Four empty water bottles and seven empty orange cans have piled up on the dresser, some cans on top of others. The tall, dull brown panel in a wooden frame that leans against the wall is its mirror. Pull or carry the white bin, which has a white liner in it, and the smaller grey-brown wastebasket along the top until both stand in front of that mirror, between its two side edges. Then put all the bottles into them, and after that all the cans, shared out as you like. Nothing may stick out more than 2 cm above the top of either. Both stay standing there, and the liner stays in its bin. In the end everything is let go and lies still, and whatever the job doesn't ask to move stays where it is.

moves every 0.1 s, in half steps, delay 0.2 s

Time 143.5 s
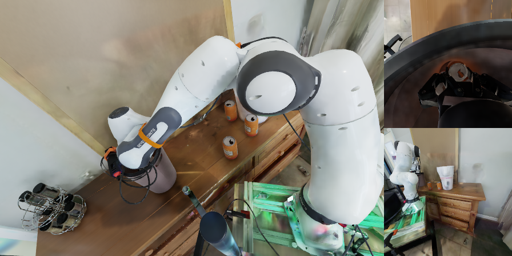C547 R401655332477596485446500584060e526550325

R500500500500502500508
hold
hold
hold
hold
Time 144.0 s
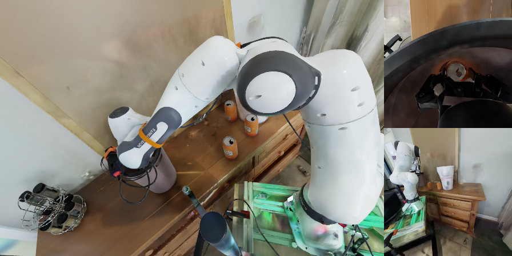C547 R401655332477596486446500584071e527549324

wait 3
R502464499
R502428499
R504378500500498500500
R511338498
R529316501495490496500
R548312506497482495500
R579332517499464494500
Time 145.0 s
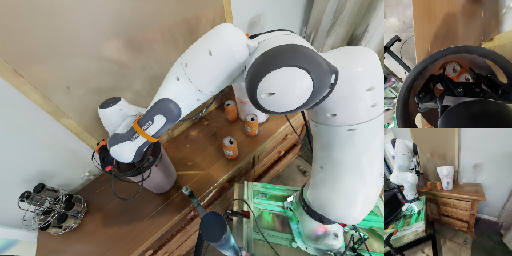C547 R402633334476596488446497584071e533544320

R603350526499452494500
R630382535500440493500
R646406542500432493500
R661434544502424492506
R670454543504420491506
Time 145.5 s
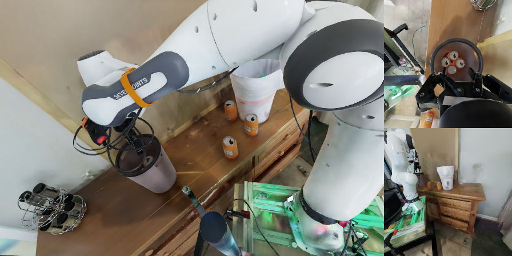C547 R421608342484598487424497565072e545537311

R678476538505418492506
R683488533506418494500
R686504527505418497500
R688516523505418497500
R685532515506418499500
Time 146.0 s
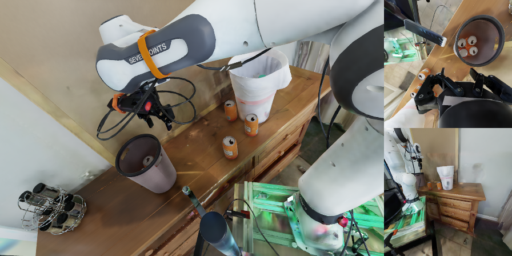C547 R452605354496599489402499522079e557533299

R682544510507420500500
R678560503508422502507
R671570503508424505507
R660588500509426506506
R650600499510426508500
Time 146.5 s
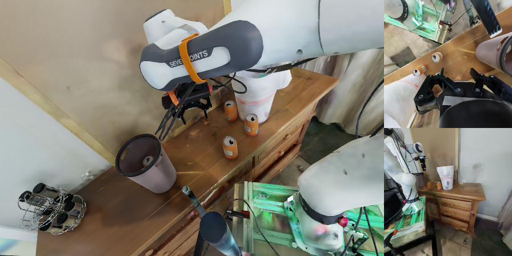C547 R482613359503600493402501480086e567532283

R610624496510432508500
R576642493509438506500
R539632490508452505500
R518614491507462503500
R504568495504474502500
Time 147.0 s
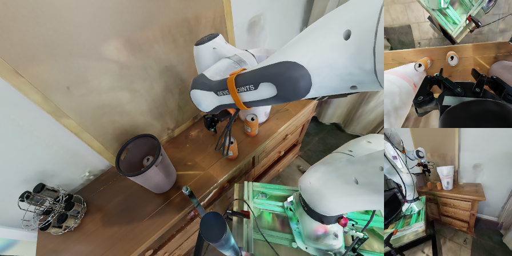C547 R503637359500600499417500445087e576535272

R494532499501482502500
R491508501500486500500
R489500505498488501500
R489500505498490501500
R490500504498490501500
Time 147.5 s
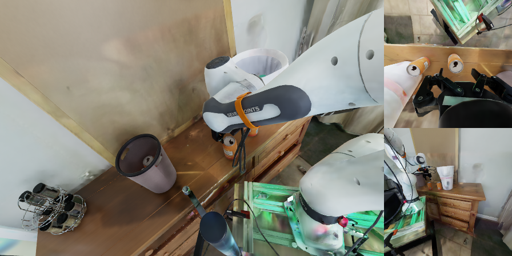C547 R504644359500600501420500440087e576535272

R490500504498492501500
R492498502
R492498502
R494498501
R496498500
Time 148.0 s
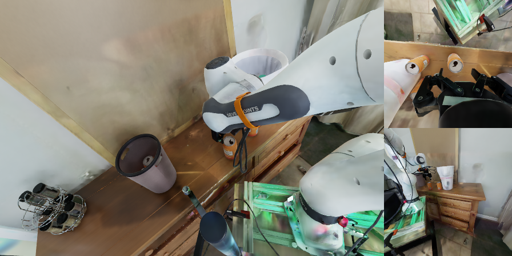C547 R503644359500600501423500436087e576534273

hold
hold
hold
hold
hold
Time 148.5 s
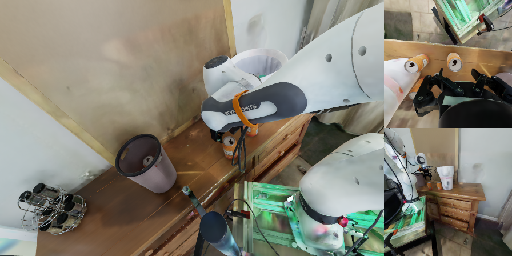C547 R502645359499600500423500436087e574534276

R502524499
R502548499
R502572499
R502588499
R503576498
R501558497
R501536497
R500520500
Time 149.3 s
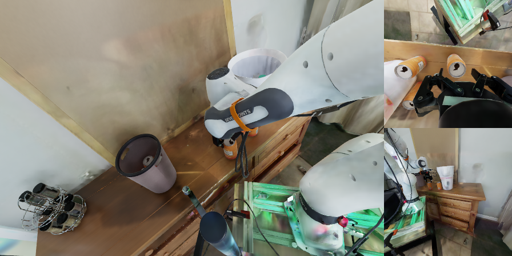C547 R503656359499600499423499436087e572532280

R502512499
R503508501
R504508500504502500460
R504508500504502500460
R504508500503502498460
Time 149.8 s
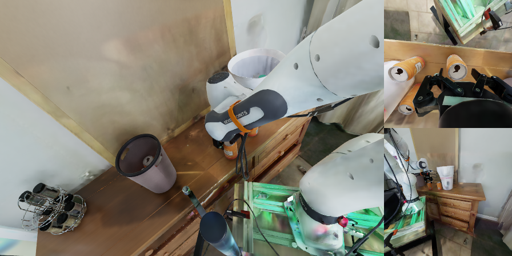C547 R502657359499600499423499436079e570532282

R504506500503502498460
R506504501502504499460
R507502500502504499460
R507502500502504499460
R507502500502502499460
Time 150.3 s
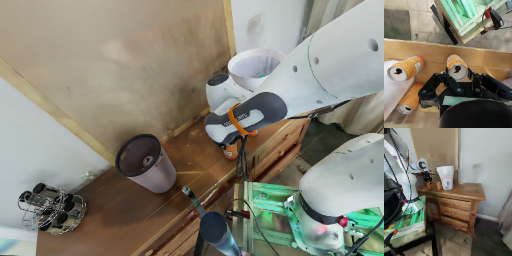C547 R502658359499600500423499436058e570532282

R507502500
R507502500
R506502499
R506502499
R503466498
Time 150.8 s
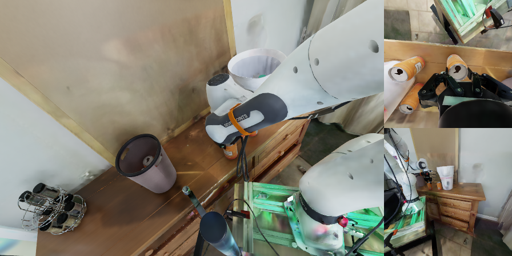C547 R502658359499600501423500437058e571532281

R501430497
R488376496499494498490
R475328494500490500490
R454302491498486501490
R441294485498482501490
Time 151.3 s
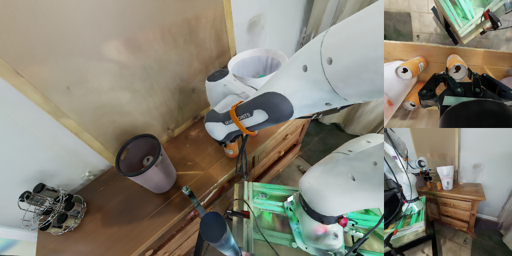C547 R501645359501600501423501436058e573534276

R423306477498476501490
R408318472496472500490
R390336469494468499490
R374348467493466497490
R357366466493464497490
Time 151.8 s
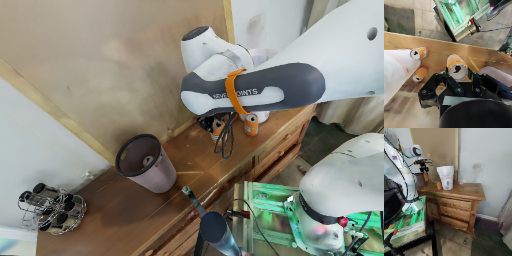C547 R488613354498600503430501429058e575535272

R344378467492462495490
R334394466492460495490
R326404466491462494490
R320422463491462494490
R315434459490462495490
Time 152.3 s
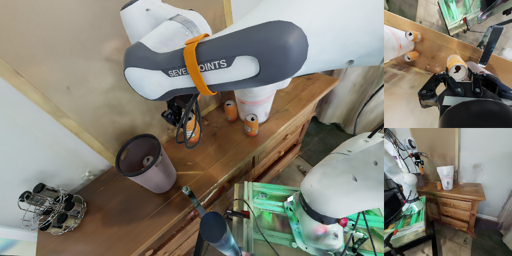C547 R464595347498600504446503416058e567533282

R313458455491462496490
R314476453491464496490
R338494459491468496490
R363506464490472495490
R410504480491482496490
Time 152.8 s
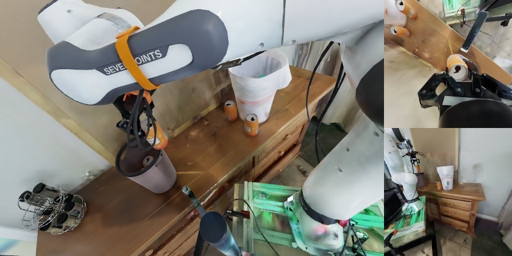C547 R431590337498600504469503405058e550534303

R446496493492492495490
R475486501495496496490
R490480499
R495480496
R497482495
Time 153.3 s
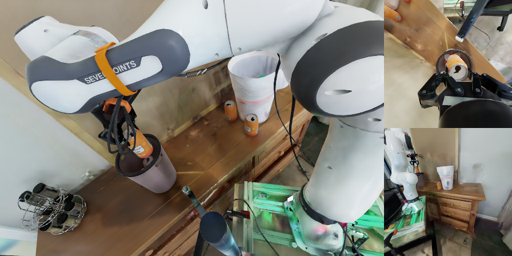C547 R422593336498600500473500404058e540538312

R496486498
R494492501
R496498505
R498502504
hold
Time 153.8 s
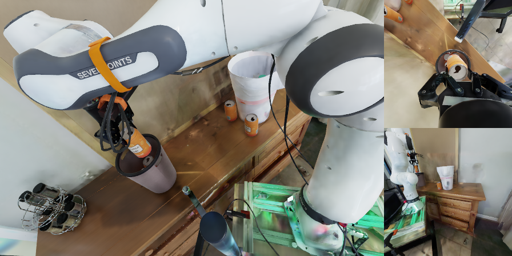C547 R422590335500600500475500403058e539539312

hold
hold
hold
hold
R503498501
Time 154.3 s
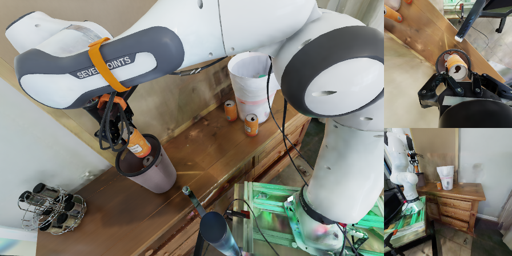C547 R422591336500600500474500403058e538539313

R504498502
R504498502
R503498501
R503498501
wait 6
R504536500
R506568499
R506608499
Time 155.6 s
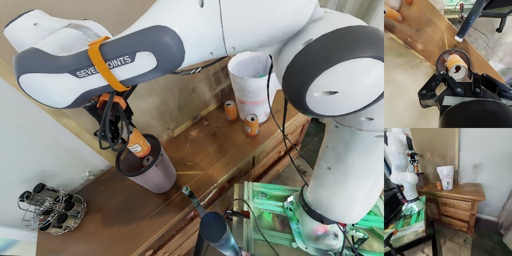C547 R422591336500600500474500403058e538539313

R507634500
R507630500
R509616499
R504592500
R500576500
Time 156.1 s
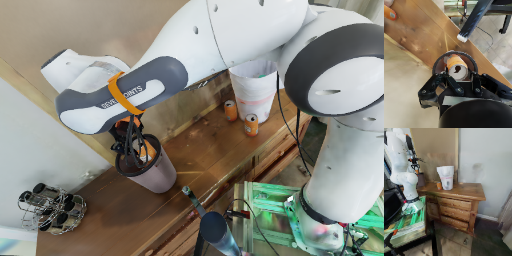C547 R423612336502600500475501403058e539539313

R496564500
R491560501
R489540502
R489524502
R487512501
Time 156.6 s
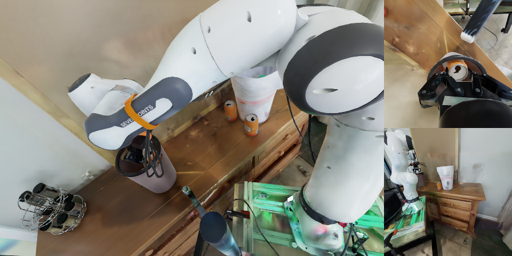C547 R424625336502600500475500403058e539539313

R487506501
R485506502
R487506501
R489506502
R491504501
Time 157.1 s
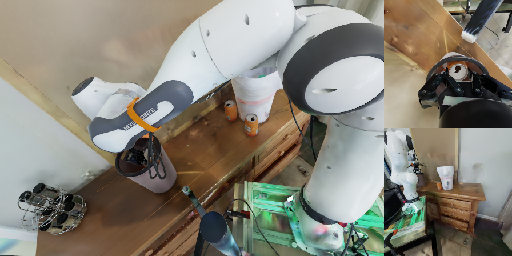C547 R423626336501600500474501403058e539539313

R494504499
R496502498
hold
hold
hold
